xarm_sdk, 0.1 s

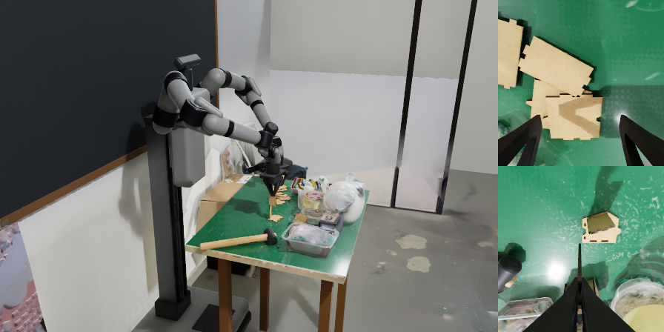R 410 -104 127, 3 -1 -100, 24 97 0, 2. L 324 242 35, -1 1 -100, -84 54 2, 66. Camera 873 -1652 832, -32 88 -34, 94 34 0
right.set_servo_cartesian([409.6, -103.9, 127.0, -179.7, 1.6, 166.1])
right.set_gripper_position(21)
left.set_servo_cartesian([323.7, 241.8, 35.4, 179.1, 0.1, -122.7])
left.set_gripper_position(625)

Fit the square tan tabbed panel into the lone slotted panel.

right.set_servo_cartesian([409.6, -103.9, 127.0, -179.6, 1.6, 166.1])
right.set_gripper_position(0)
left.set_servo_cartesian([326.5, 240.0, 36.4, 179.9, 0.1, -123.0])
left.set_gripper_position(637)
